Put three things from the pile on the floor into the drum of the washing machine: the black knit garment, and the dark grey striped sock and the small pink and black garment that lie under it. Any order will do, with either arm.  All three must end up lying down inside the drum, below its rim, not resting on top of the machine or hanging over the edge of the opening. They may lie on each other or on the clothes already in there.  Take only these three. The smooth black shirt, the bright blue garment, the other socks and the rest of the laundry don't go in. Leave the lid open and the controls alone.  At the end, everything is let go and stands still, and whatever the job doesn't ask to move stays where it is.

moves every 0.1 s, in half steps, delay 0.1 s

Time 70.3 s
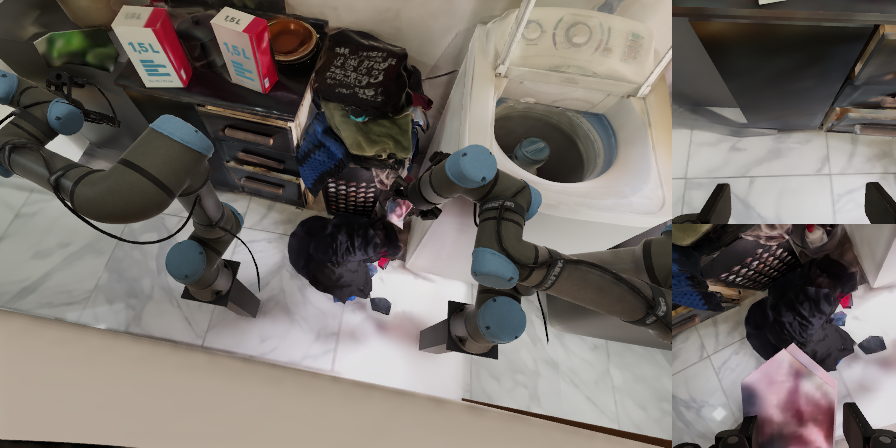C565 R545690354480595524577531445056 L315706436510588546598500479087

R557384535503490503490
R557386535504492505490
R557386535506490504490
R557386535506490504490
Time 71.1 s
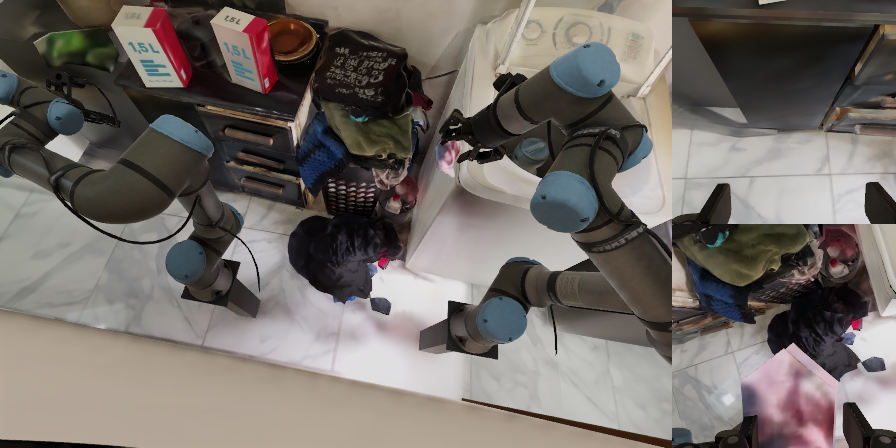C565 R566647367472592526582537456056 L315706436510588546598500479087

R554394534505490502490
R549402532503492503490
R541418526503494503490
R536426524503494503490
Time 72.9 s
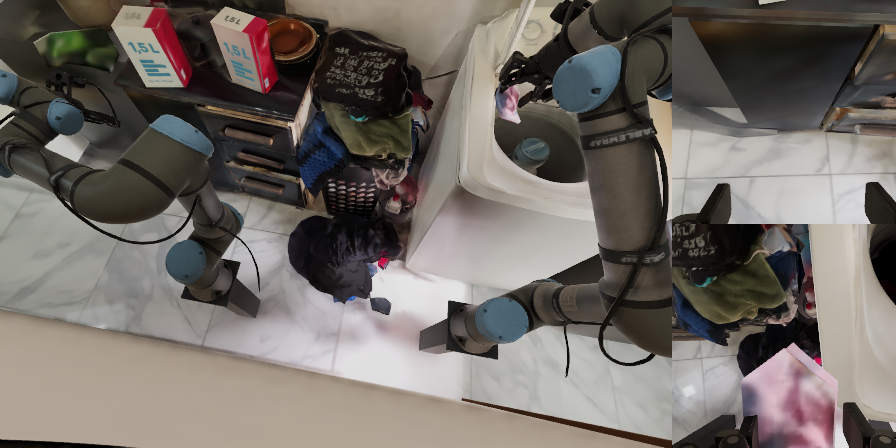C565 R601642393482596522594523475056 L315706436510588546598500479087

R639592553490480482490
R646594543488478483490
R652594530485478488490
R654594516486480490490
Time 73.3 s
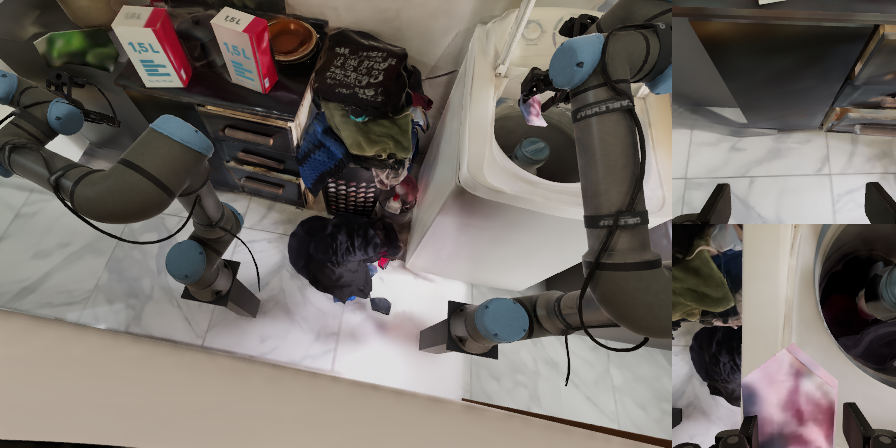C565 R628659401490599513598511487056 L315706436510588546598500479087

R654592504485480494490
R643588493486480496490
R635582485485482499490
R619574478487484500490
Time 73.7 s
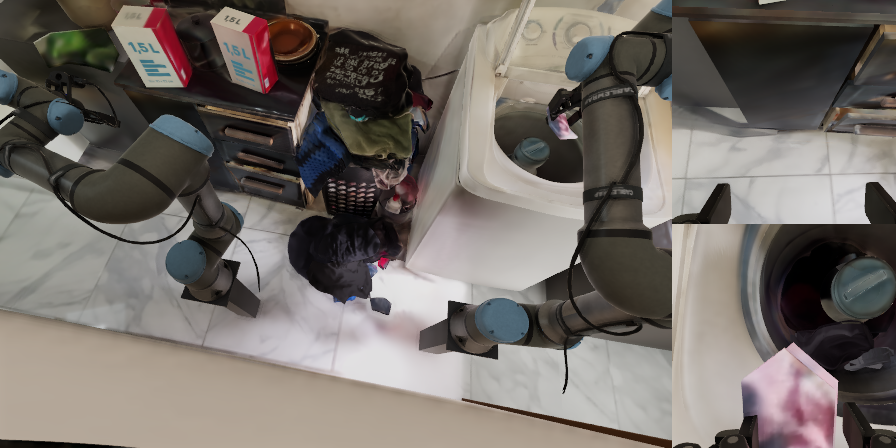C565 R655675401492600503600508499056 L315706436510588546598500479087

R603564475490486501490
R583552476492488501490
R561540481492492503490
R538526487494496502490
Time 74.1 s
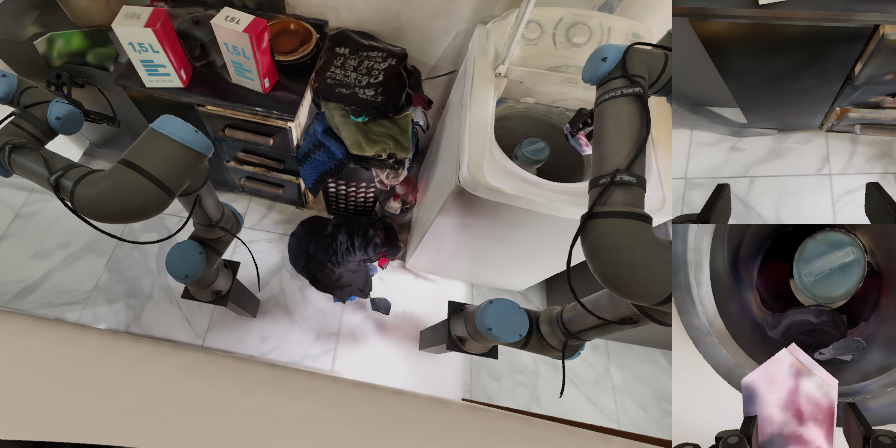C565 R671685396491600496599509506056 L315706436510588546598500479087

R517512494
R504502499
hold
hold
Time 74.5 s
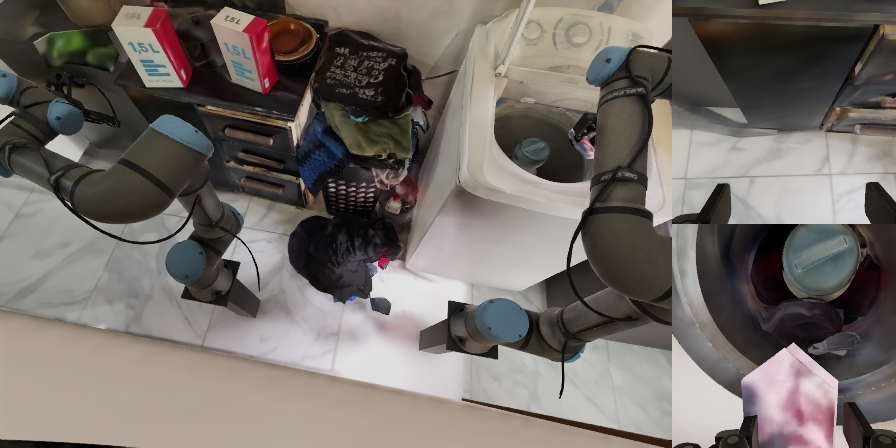C565 R673686396491599495599510506056 L315706436510588546598500479087

hold
R502516506
R507560519
R509622533499500504490
R510674535500500506490
R507704525499500509490
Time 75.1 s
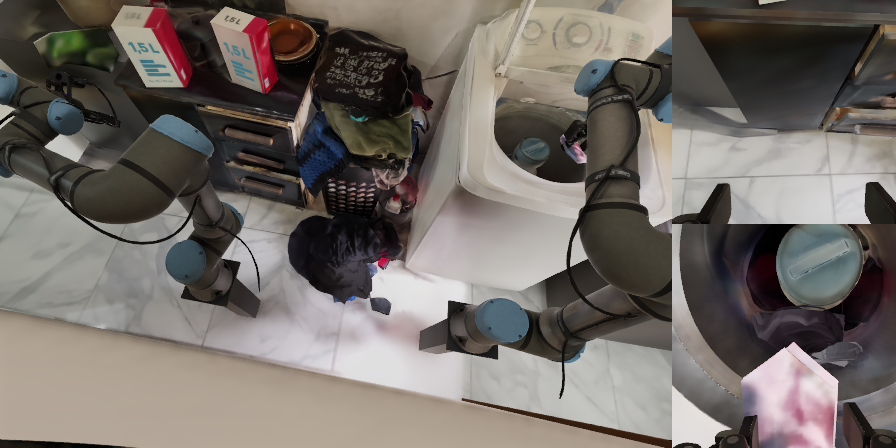C565 R674704400489599495599512506056 L315706436510588546598500479087

R503712508498500507490
R497696491498500507490
R493658481
R494602483499500504490
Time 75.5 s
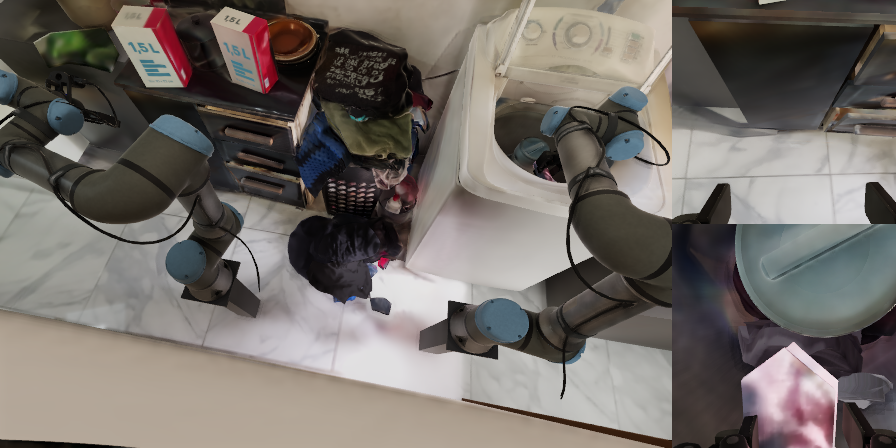C565 R674737401485599495599515506056 L315706436510588546598500479087

R497546492
R499512498
hold
hold
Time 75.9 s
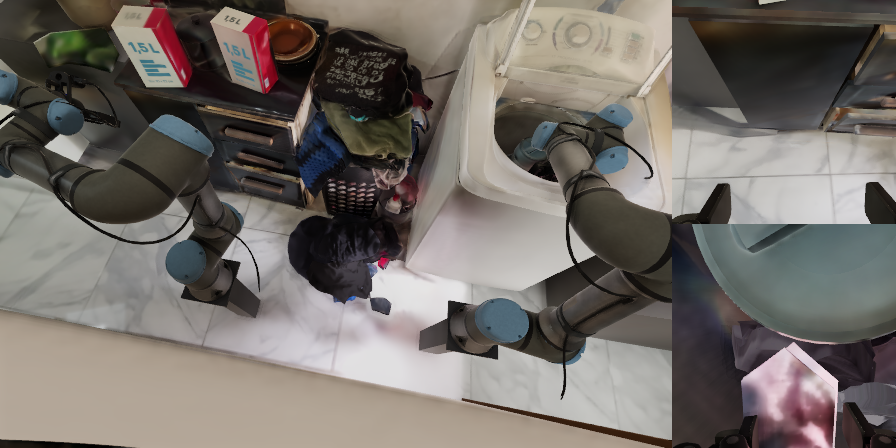C565 R674746399484598494598517506056 L315706436510588546598500479087

hold
R499510498
R499516496
R498522494498500501490
R498522494
R499522496496500501490
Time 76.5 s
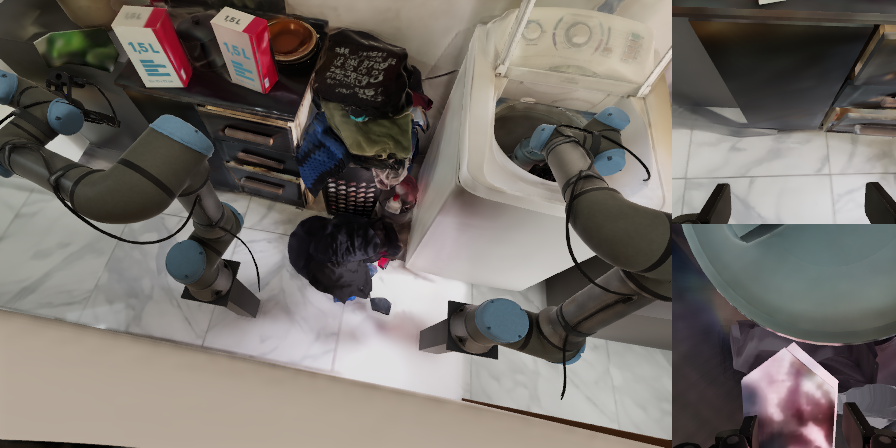C565 R674749398483598494598517506056 L315706436510588546598500479087

R499520496
R501518496
R499510498
R499510498
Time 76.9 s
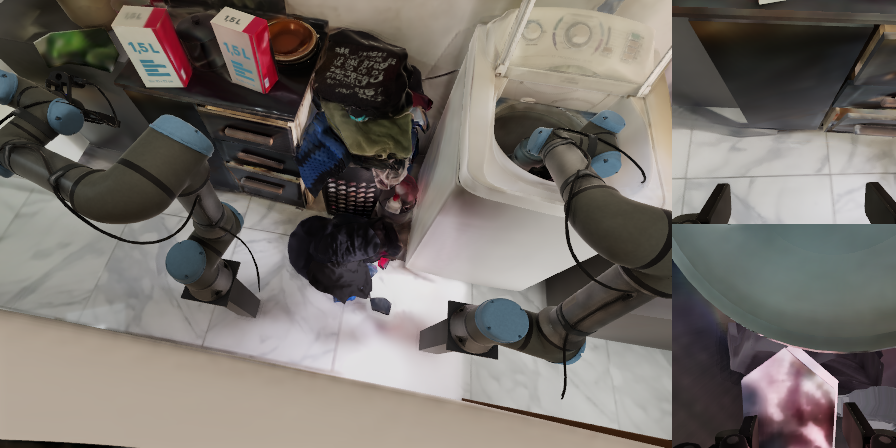C565 R673752398483598493598517506056 L315706436510588546598500479087

R499510498498498501490
R499514496
R499514496
R499512496
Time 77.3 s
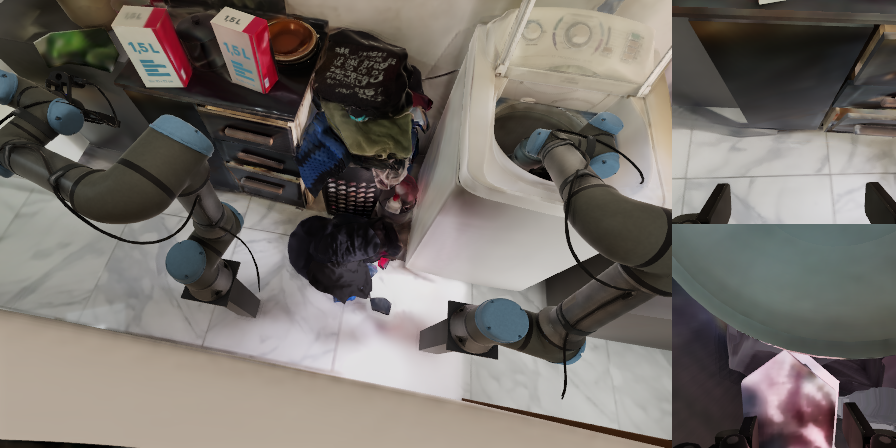C565 R673754397483598492598518506056 L315706436510588546598500479087

R499512496
R499510496498500501490
R499510498
R499508498
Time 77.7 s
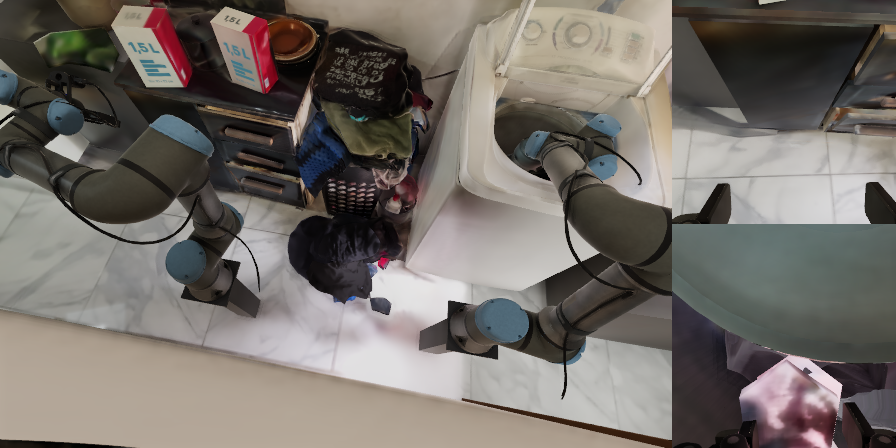C565 R673756397483598491598518506056 L315706436510588546598500479087

R499506498
R499506498
R499508498
R499508498498500501490
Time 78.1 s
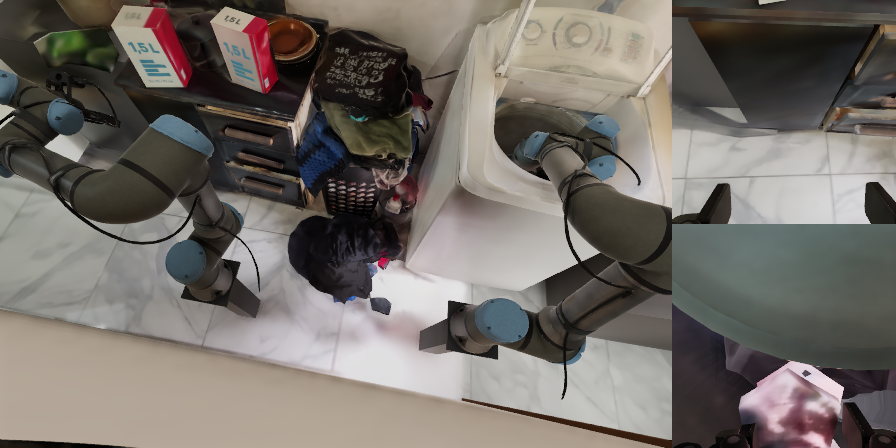C565 R673757397483598491598518506055 L315706436510588546598500479087

R499508498
R499506498
R500504500
R499506498
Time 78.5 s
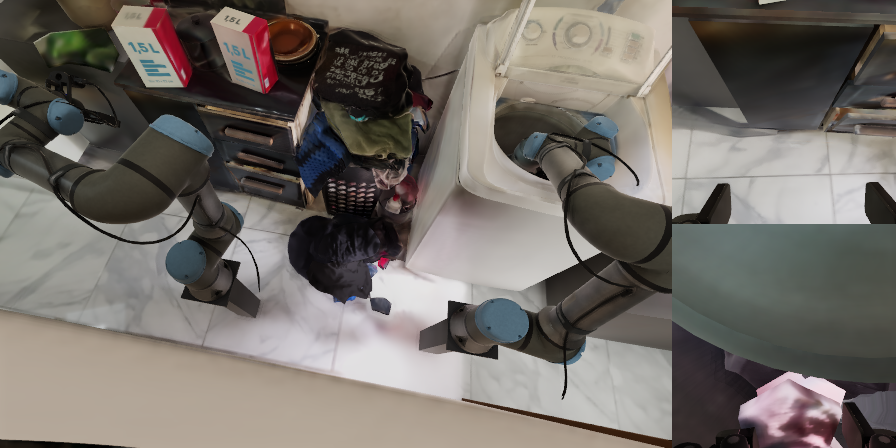C565 R673758397482598490598518506055 L315706436510588546598500479087

R499506498
R499508498
R499506498
R499504498
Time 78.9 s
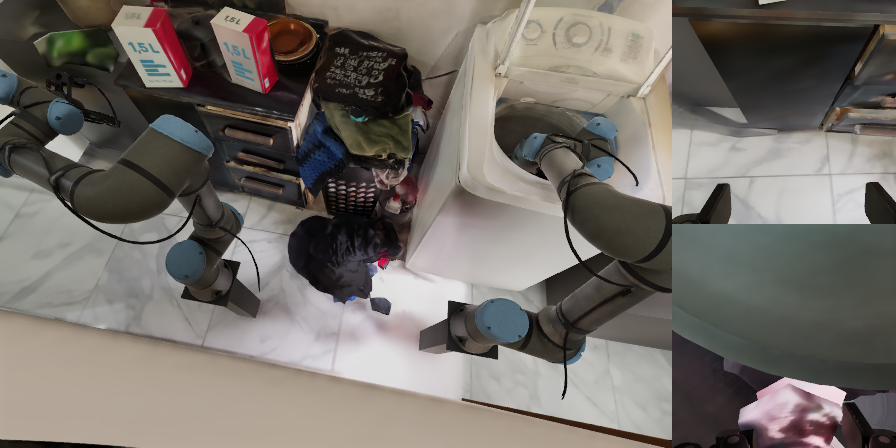C565 R673759397482598491598518506055 L315706436510588546598500479087

hold
hold
hold
R500500500498500501514
R500500500498500501513
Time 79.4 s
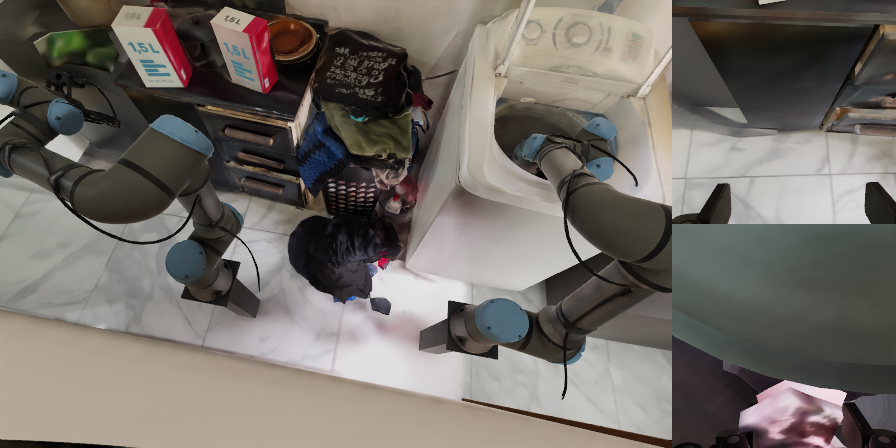C565 R673759396482598490598518506055 L315706436510588546598500479087

R500500500498500501513
R501500502500500500506
hold
hold
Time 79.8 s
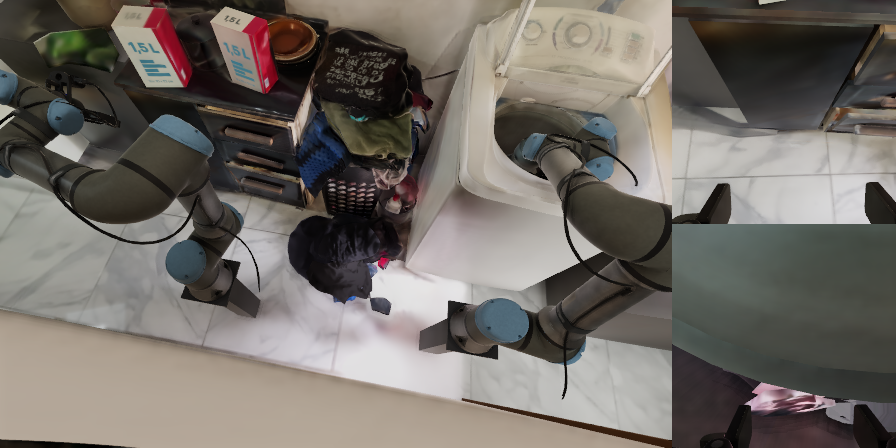C565 R673759396482598490598519506068 L315706436510588546598500479087

hold
hold
hold
hold
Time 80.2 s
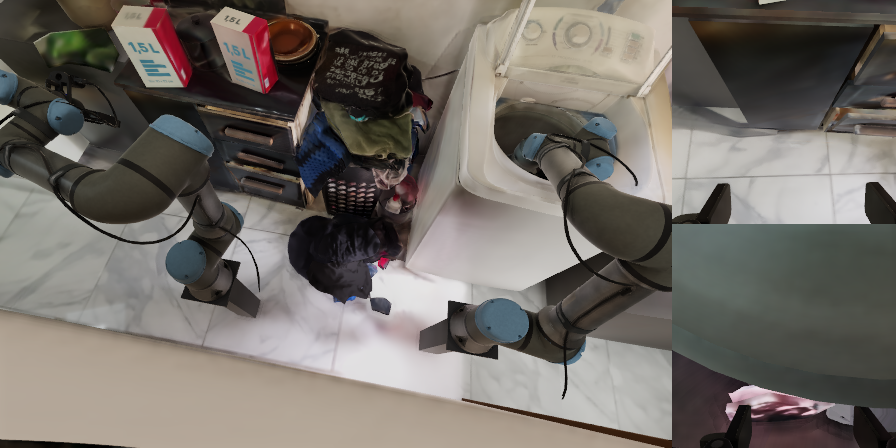C565 R673759396482598490598519506068 L315706436510588546598500479087

hold
R500476500
R500452500
R500418500
R500404500
R500386500
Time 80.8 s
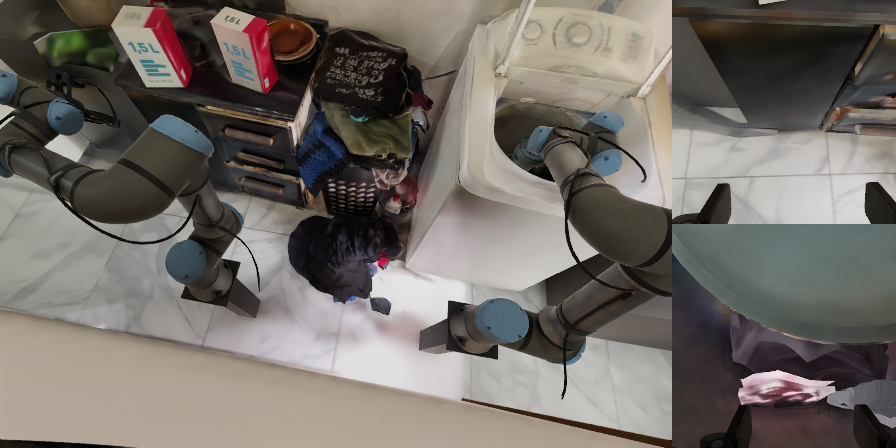C565 R673747396482598489598519506068 L315706436510588546598500479087

R500378500
R500370500
R500370500
R500372500
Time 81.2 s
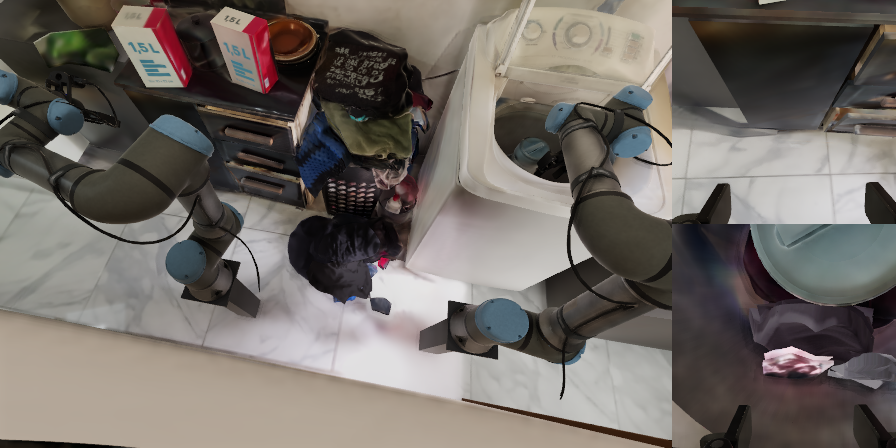C565 R673725396482598489598519506068 L315706436510588546598500479087

R500372500
R499370496
R498372494
R496382489502514495500
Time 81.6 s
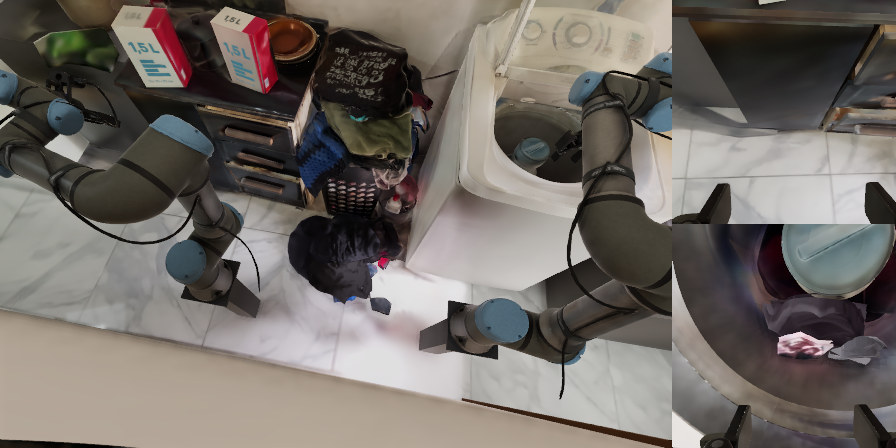C565 R673702396482598489598519506068 L315706436510588546598500479087

R495392487503526490500
R493406481503538484500
R492416482502538482500
R494450487502526489500
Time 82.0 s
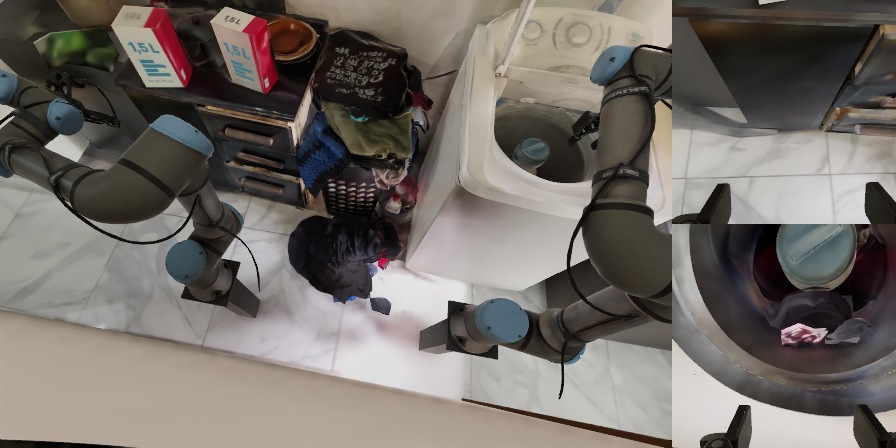C565 R672684393488599494598511486068 L315706436510588546598500479087

R496478495502510495500
hold
hold
hold
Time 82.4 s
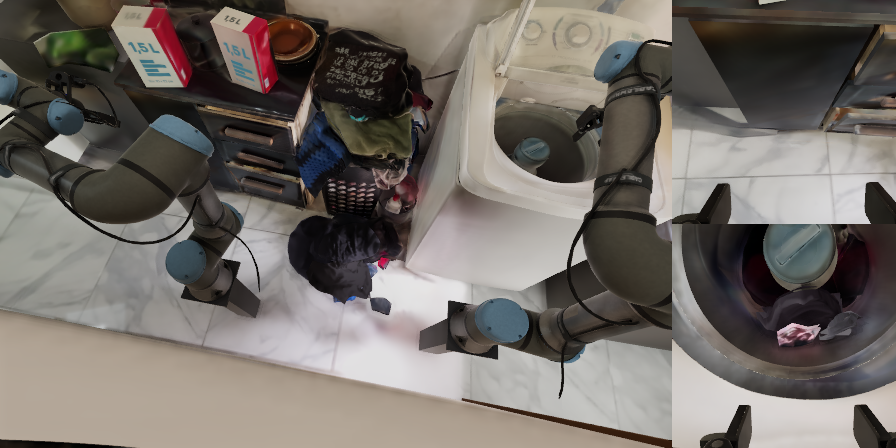C565 R672681393490599495598509482068 L315706436510588546598500479087

hold
hold
hold
hold
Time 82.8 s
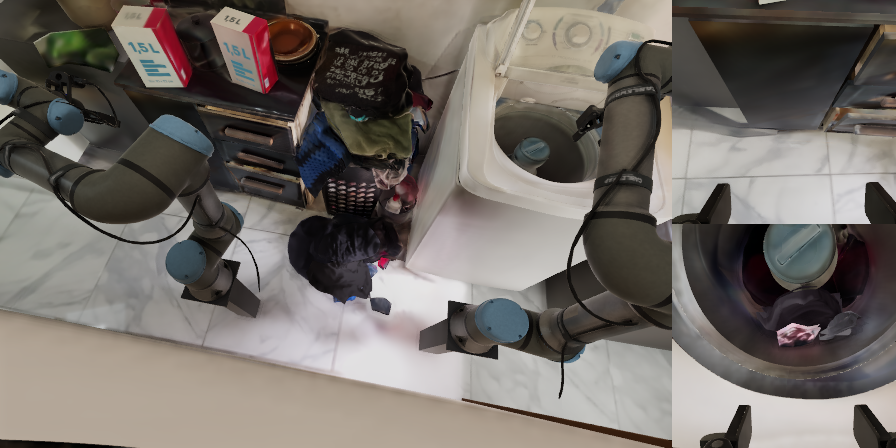C565 R672681393490599495598509482068 L315706436510588546598500479087

hold
hold
hold
hold
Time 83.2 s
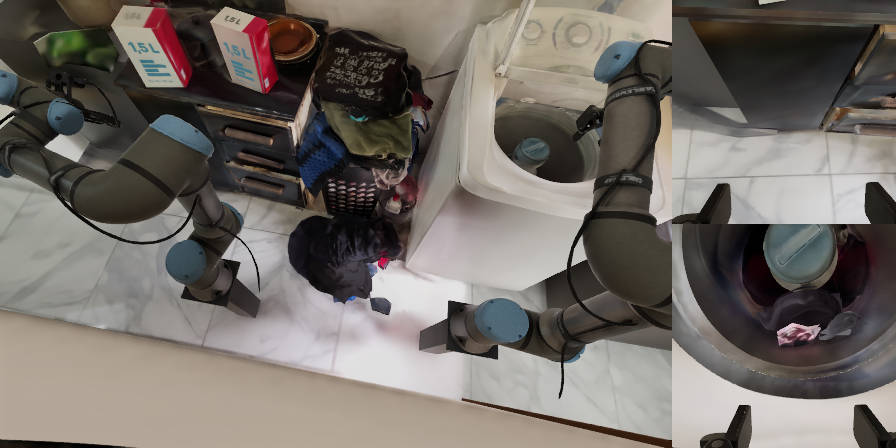C565 R672681393490599495598509482068 L315706436510588546598500479087

hold
hold
hold
hold
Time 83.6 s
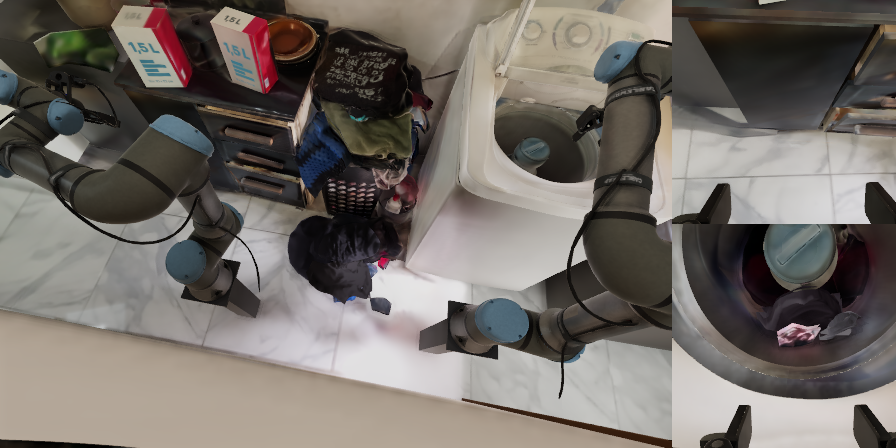C565 R672681393490599495598509482068 L315706436510588546598500479087

done
